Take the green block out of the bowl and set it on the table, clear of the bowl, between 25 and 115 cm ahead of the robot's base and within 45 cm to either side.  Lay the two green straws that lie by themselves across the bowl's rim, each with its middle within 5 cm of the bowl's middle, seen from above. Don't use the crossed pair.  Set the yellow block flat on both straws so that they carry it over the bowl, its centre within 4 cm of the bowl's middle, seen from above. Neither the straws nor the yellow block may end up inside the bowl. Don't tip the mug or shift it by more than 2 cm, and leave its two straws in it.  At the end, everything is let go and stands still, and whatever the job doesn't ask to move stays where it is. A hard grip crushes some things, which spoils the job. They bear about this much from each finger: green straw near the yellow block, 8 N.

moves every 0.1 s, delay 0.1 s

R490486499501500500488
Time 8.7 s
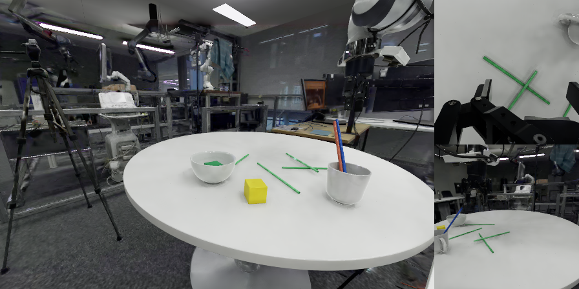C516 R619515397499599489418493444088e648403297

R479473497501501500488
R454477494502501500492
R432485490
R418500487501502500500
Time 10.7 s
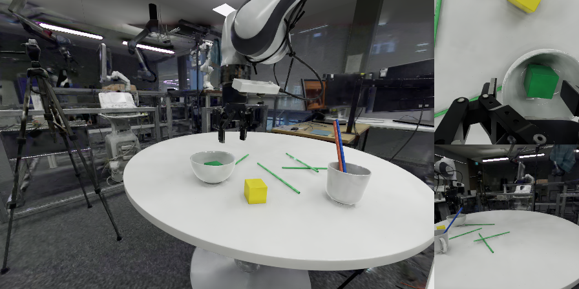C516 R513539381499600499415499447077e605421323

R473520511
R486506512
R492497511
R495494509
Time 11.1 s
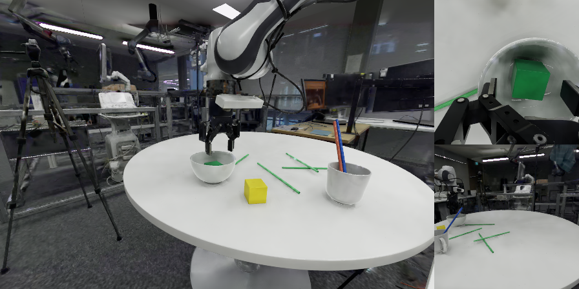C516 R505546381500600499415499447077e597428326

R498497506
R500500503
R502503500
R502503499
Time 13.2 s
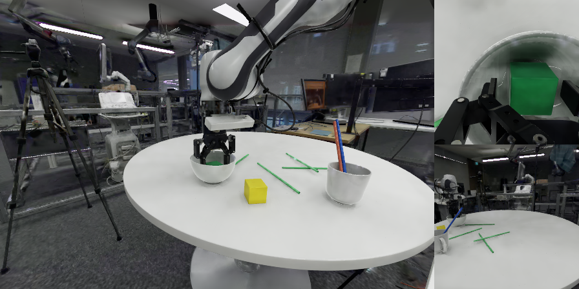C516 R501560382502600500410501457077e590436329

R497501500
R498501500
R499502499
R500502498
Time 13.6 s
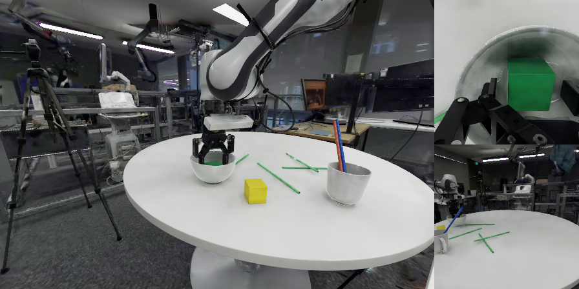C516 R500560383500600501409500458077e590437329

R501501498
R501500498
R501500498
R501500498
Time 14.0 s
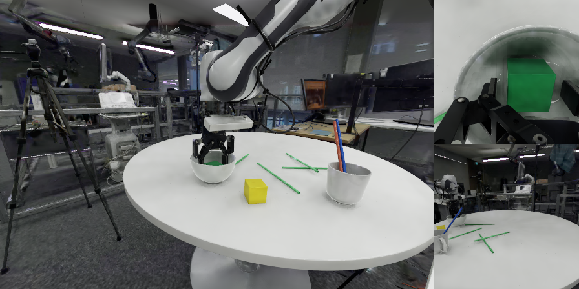C516 R500560383500600501409500458077e590437329

R501500499
R501499499
hold
hold
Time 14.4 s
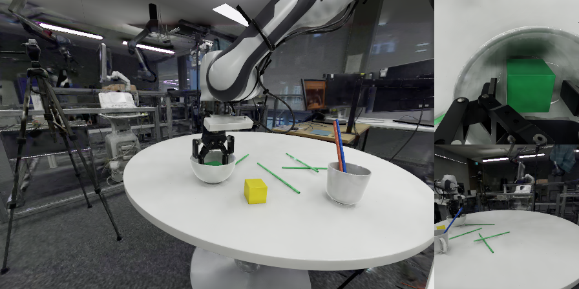C516 R500561383500600500409500458077e590437329

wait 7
R501499500500500500460
R501499499500500500460
R501499499500500500460
R501499500500500500460
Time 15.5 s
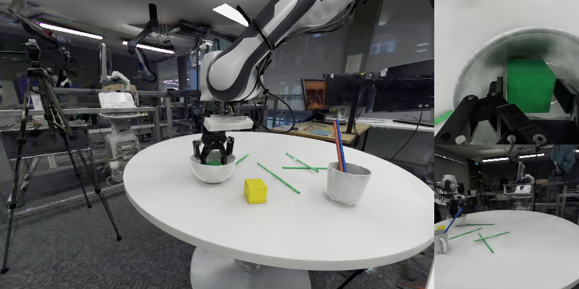C516 R500561382500600500409500458054e590437329

R501500500500500500460
R501501500500500500460
R502482501500500500460
R503463502500499500460
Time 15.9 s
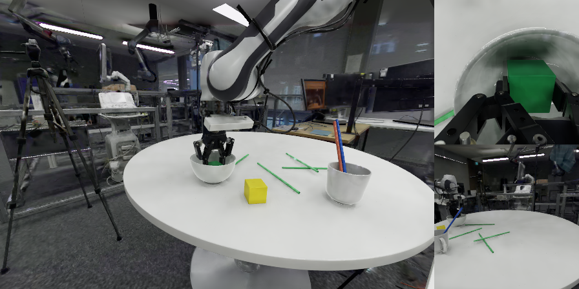C516 R500560382500600500409500458051e591436329

R508440505
R515423507499500499490
R534430518
R550444529498502498490
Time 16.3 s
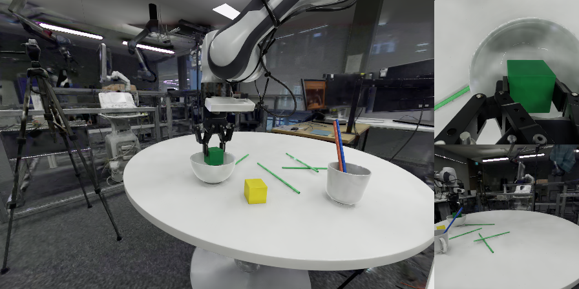C516 R501542386498600502409499458051e596429327

R565476540498502498490
R572501545498503498490
R572518546498502498490
R568524546498502499490
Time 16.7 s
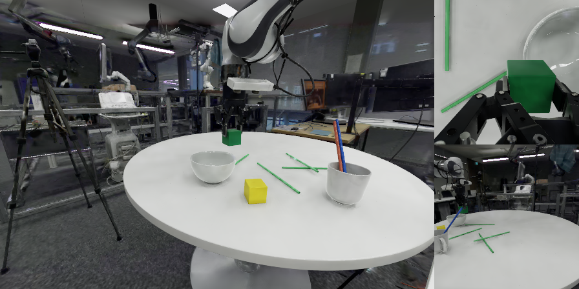C516 R522536400500600501408500461051e605423327

R564525546499502500490
R561523546
R560522546500502501490
R559524547
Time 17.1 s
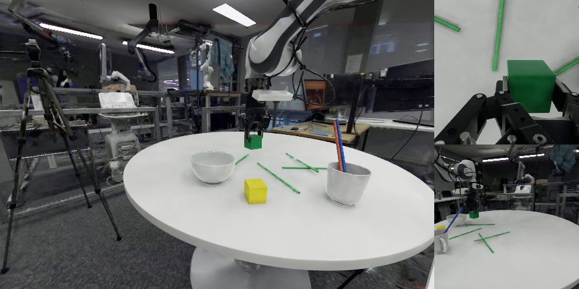C516 R541542412501600500407501464051e609422331

R553530541500502501490
R547537535
R533540522
R521540513
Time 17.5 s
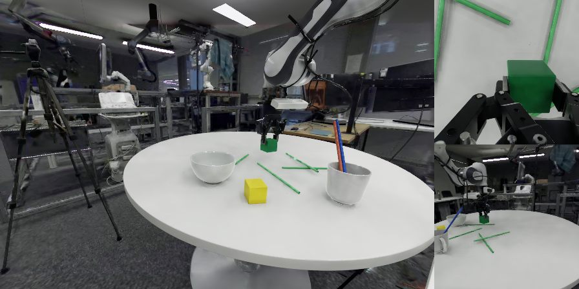C516 R561551424501600500406501466051e613424337

R510533506
R503527503
R500520503
R499516503
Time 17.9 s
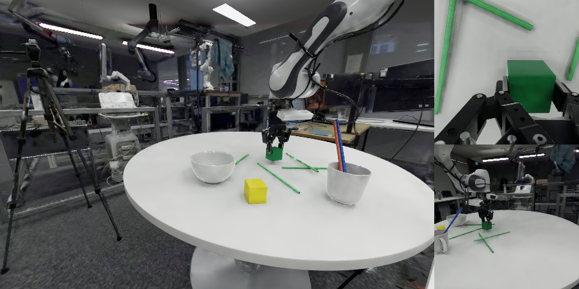C516 R565559424501600500406501466051e613426340

R498511504
R497508505
R497506506
R496505506
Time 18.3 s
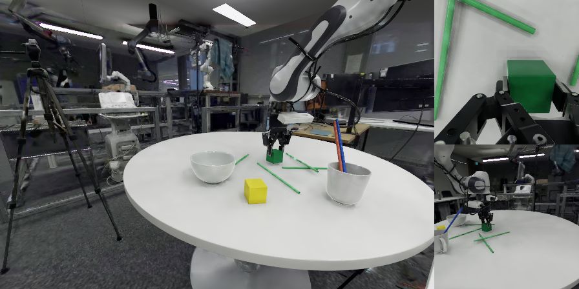C516 R565561424501600500406501466051e613427340

R496505506
R496505506
R496505506
R496504505
R495503504
R496501503
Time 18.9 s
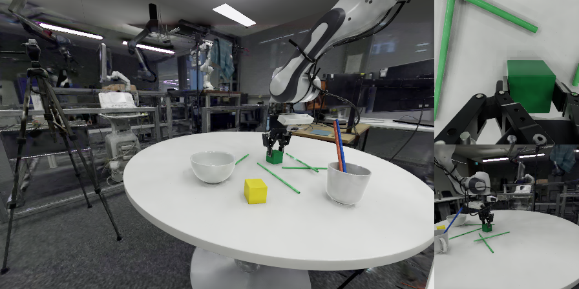C516 R565562425500600500406500466051e613427341

R497500502
hold
hold
hold
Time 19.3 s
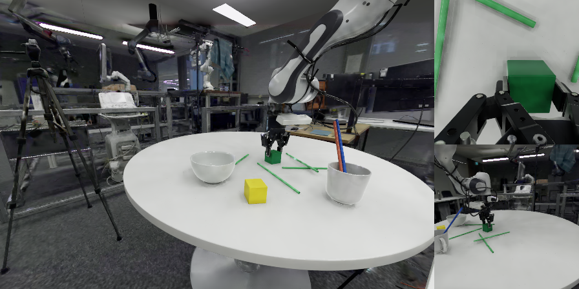C516 R564562426500600500406500466051e613428342

R501499499
R501499499
R501499499
R501499499
R501499499
R501499499
R501499499
R501499499
R501499499
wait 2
R501499499500500500524
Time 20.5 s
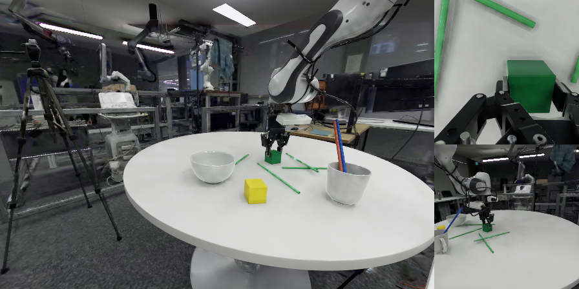C516 R564562425500600500406500466051e612428342

R501499500500500500524
R501499500500500500524
R501499499500500500516
R501499499500500500507
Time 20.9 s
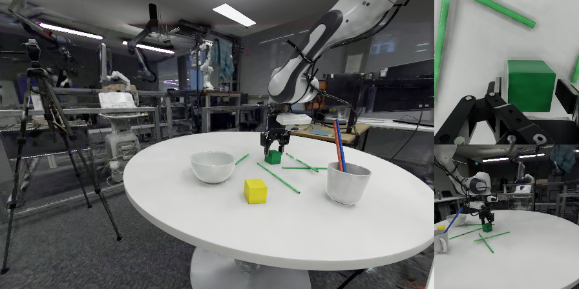C516 R564562425500600500406500466075e613428342

hold
hold
R499485493
R496471487
R488470465500502500500
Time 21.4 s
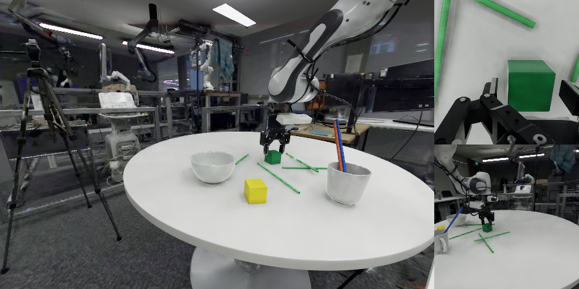C516 R564561425500600500406500466074e613427341

R481474444500504500500
R477489426501506499500
R477502417501507499500
R485517426502506499500
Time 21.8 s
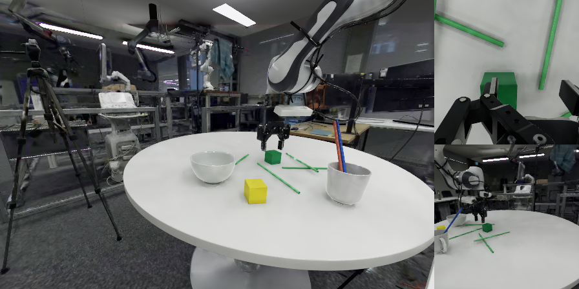C516 R556554409500600498405499469074e613421333

R494527438503505500500
R503523463503504500500
R506514482503503500500
R505504495503502500500
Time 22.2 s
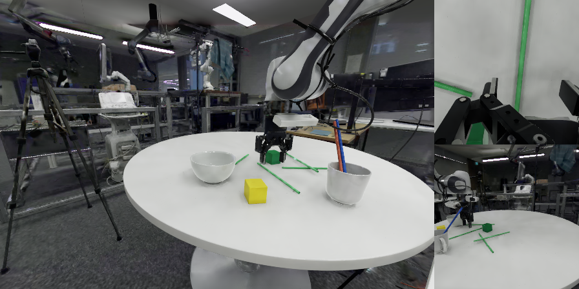C516 R554561393501600497404500471074e612419328

R503500500504502501500
R502499501504502501500
R502499500503502501500
R503499499
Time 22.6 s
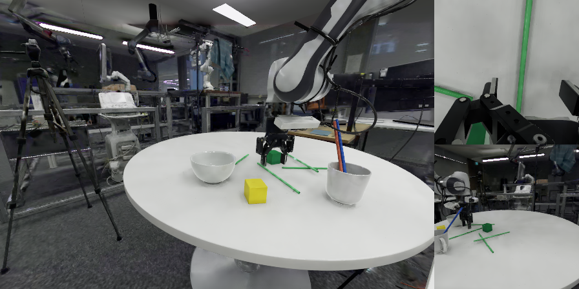C516 R554562394500600498404499472074e612419328

R502499499
hold
hold
hold
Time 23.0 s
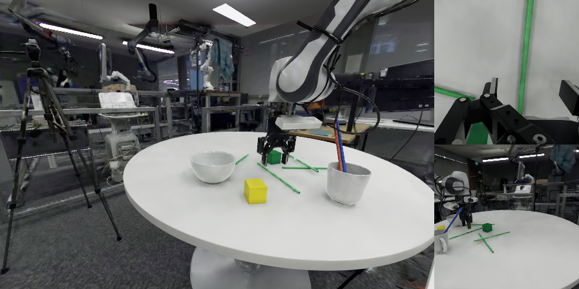C516 R555561393499600500404499473074e612418327

hold
hold
R499504500500500499461
R499507500500500499461
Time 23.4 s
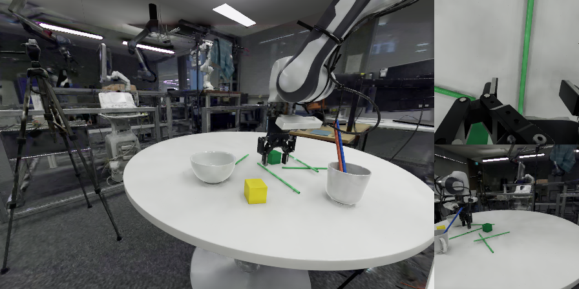C516 R555561393500600500404500473071e612418327

R499509499500500500464
R499512499500500500474
R499514500500500500484
R498515500500500500493
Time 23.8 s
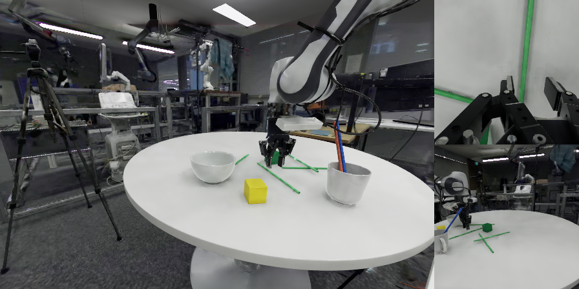C516 R555562392500600500404500473035e612418327

R497516501
R497516501
R497516501
R497516501
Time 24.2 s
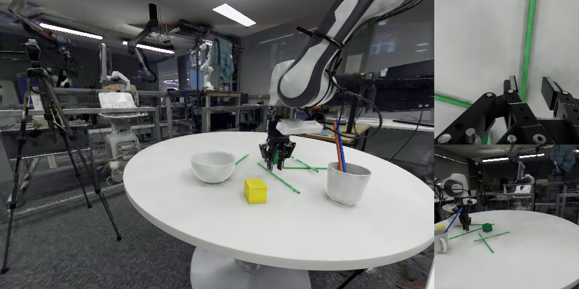C516 R555564392500600501404500473035e611419328

R497516501
R497516501
R497515501
R496515501
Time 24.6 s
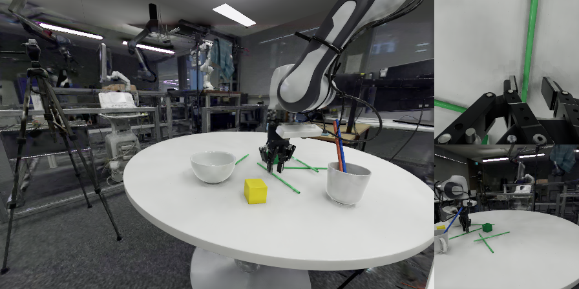C516 R555567392500600501404500473035e610420329

R496514502
R496514502
R496514502
R496514502
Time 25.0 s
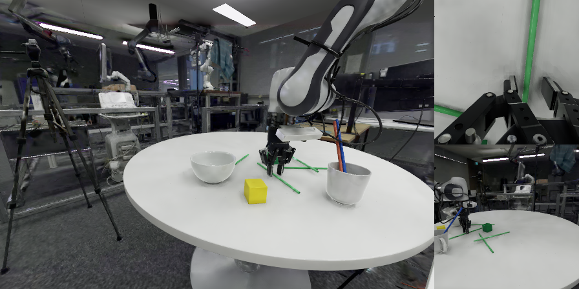C516 R555569391500600501404500473035e609421329

R496514503
R496514503
R500500500
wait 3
R500500500500500500473
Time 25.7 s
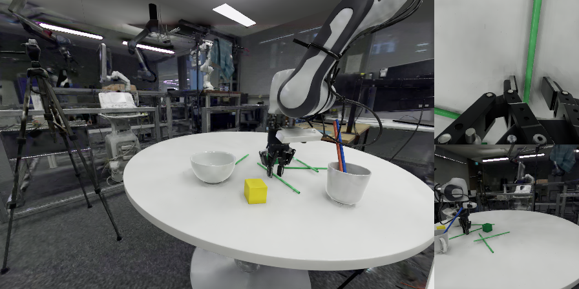C516 R555570391500600501404500473035e609422330

R500500500500500500473
R500500500500500500476
R501501499500500500485
R501501499500500500495
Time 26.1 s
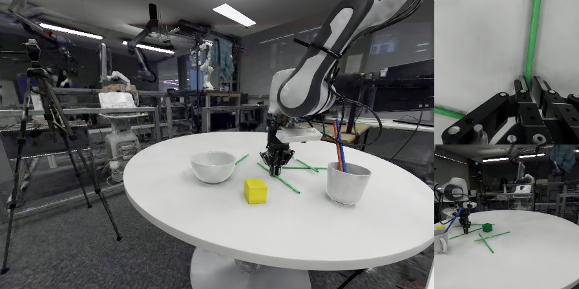C516 R555570391500600501404500473008e609421330

hold
R499483499
R497465499
R487443497500502500500
R478426495499505499500
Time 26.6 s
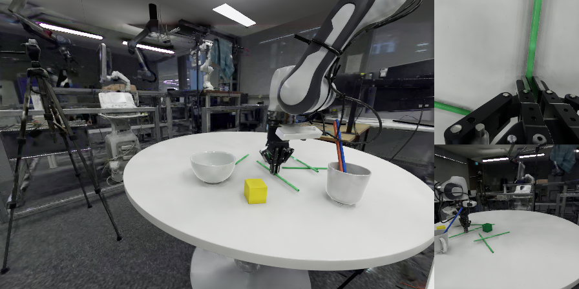C516 R554566392499600502404500473008e610420328

R481440495499504499500
R488462497
R497485500
R501499502
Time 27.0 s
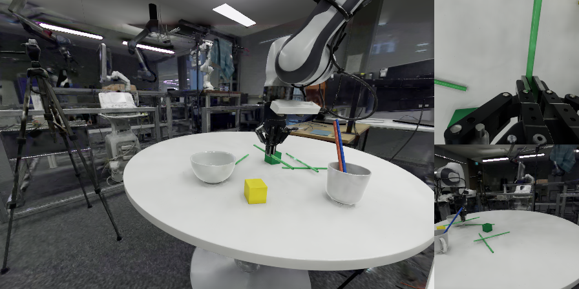C516 R549549390498600502403498476008e616414321

R502503502
R501503502
R499503502
R497502502
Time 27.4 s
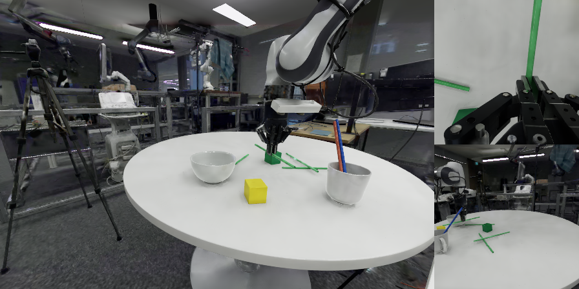C516 R550549390499600501403499477008e616414320

R496501503
R496500503
R497499502
R499500501
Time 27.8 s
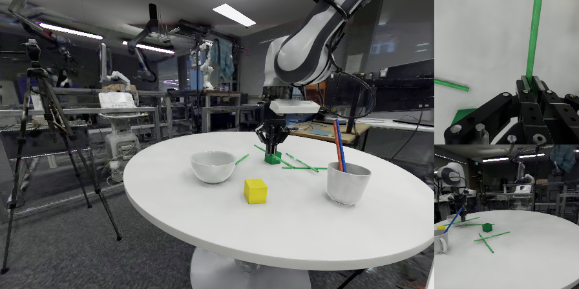C516 R549549390500600501403500477008e615414321

hold
hold
hold
R486489498500502500500
R472479496500504500500
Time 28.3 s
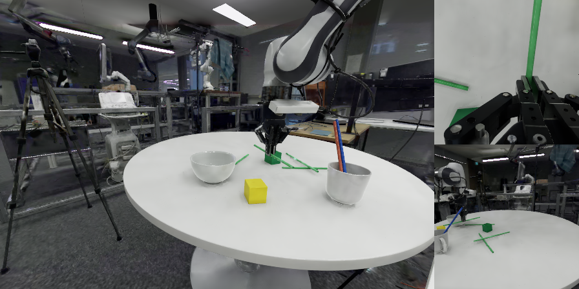C516 R549549391500600501403500477008e615414321

R447476493500506500500
R428479491500507500500
R416486490499508500500
R410493490499509500500
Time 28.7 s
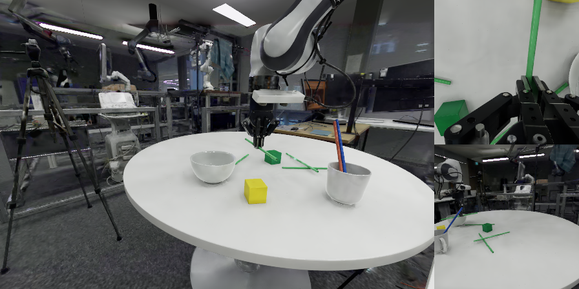C516 R534542388500600501402500483008e611416320

R411502493499509500500
R414507496499509500500
R428515499499507500500
R442521502499505500500
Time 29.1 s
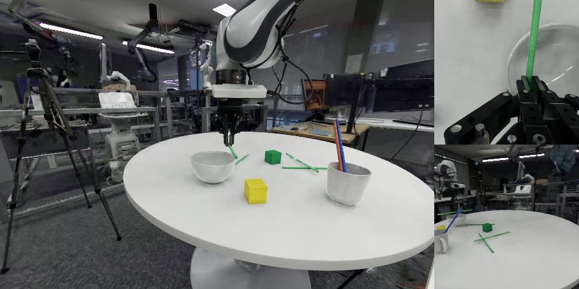C516 R509540384500600501400500492008e600424322

R460524504499503500500
R473524505
R482519505
R488514503
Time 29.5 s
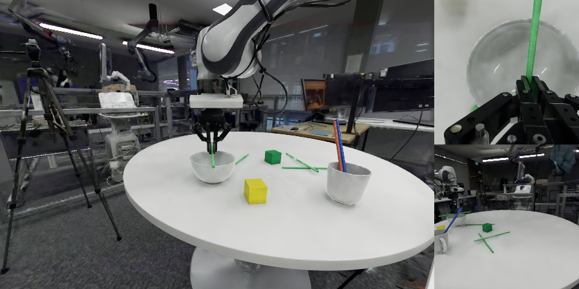C516 R498547384501600501400501495008e591432324

R491507502
R493502500
R495499500
R496499499
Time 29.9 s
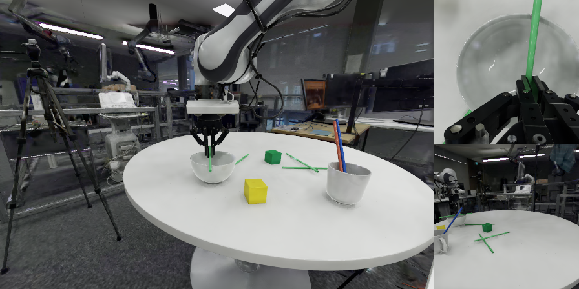C516 R497549385501600501400501495008e589435326

R496500498
R497500498
R497500498
R498500499
hold
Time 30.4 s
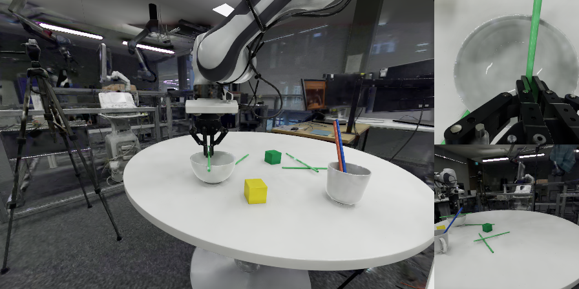C516 R496549384501600501400501495008e589435326

hold
hold
hold
hold
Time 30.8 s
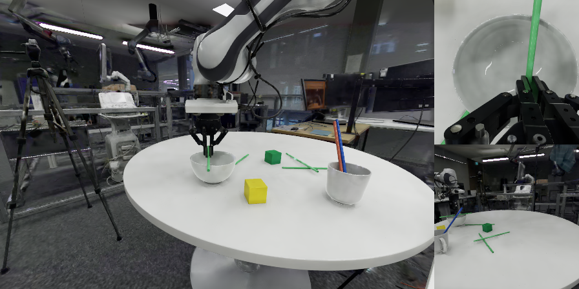C516 R496549385500600501400500495008e589436326

hold
hold
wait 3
R500500500500500500528
R500500500500500500528
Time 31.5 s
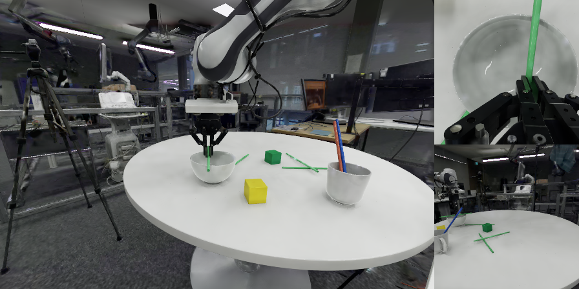C516 R496549385500600500400500495011e589436326

R500500500500500500525
R500500500500500500515
R500500500500500500506
hold
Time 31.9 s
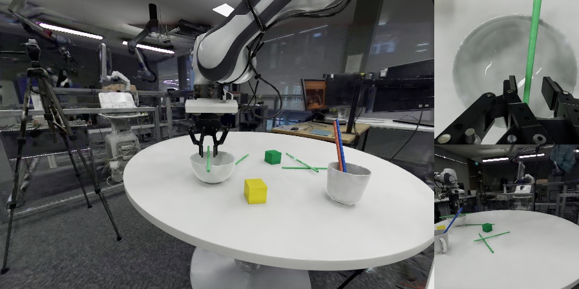C516 R496549385500600500400500495035e589436326

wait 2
R508485507500502500500
R516470514500504500500
R536471532500513500500
R554477546500522500500
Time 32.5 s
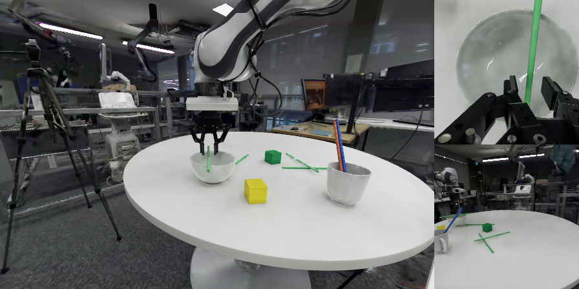C516 R497547387501600501400501497035e590435327

R568491554499528501500
R574504553498531501500
R568522550498533502500
R557534549500533502500
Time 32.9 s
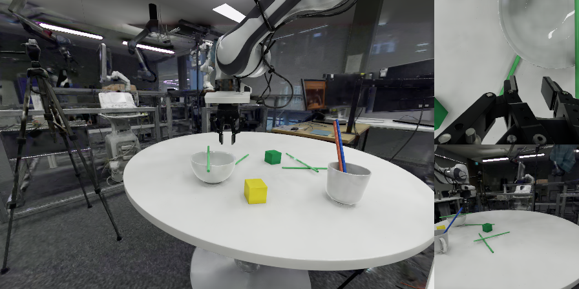C516 R515544406502600500403502523035e595433331

R534548540501528503500
R515559533501522503500
R501547520501514503500
R494529512501508502500
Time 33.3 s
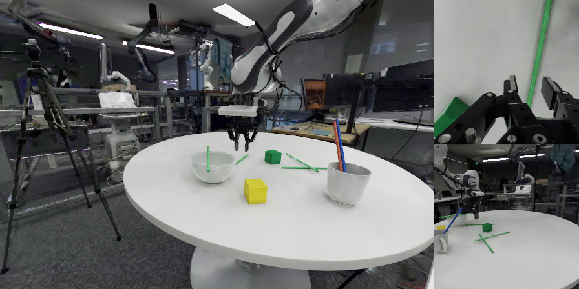C516 R529557418502600499412502547035e596436337

R492510508502505502500
R492499506502504503500
R494495505502503503500
R495497503501503503500
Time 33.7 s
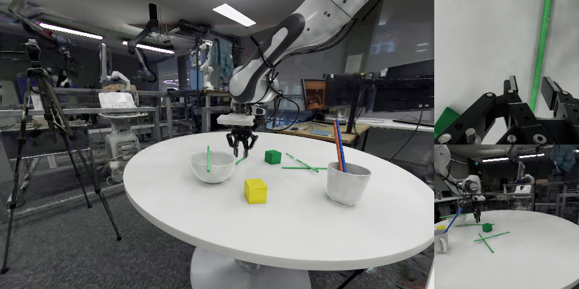C516 R528562420501600499414502551035e594441339

R498498502
hold
hold
hold
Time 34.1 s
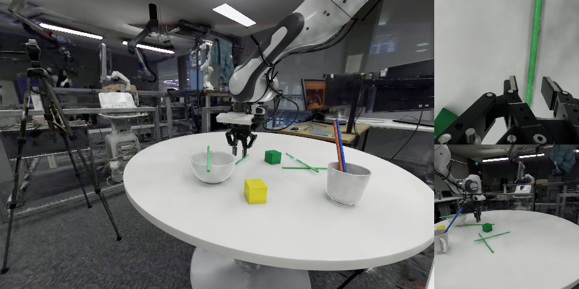C516 R527562421500600499415500553035e594441339

R501501498
R501501498
R502501498
R502501498
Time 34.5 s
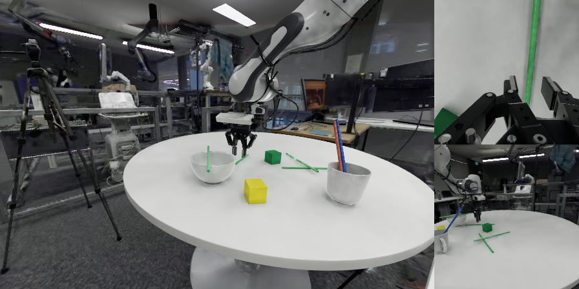C516 R527562421500600500415500553035e594441339

R502501499
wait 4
R499501501
R498503502
R496505504
R496507505500499500500
R494509507
R493510509
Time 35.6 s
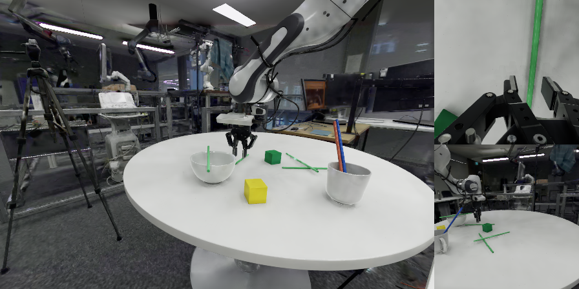C516 R527562421500600500415500553035e594441339

R491511511
R491510511
R491511512
R491512511
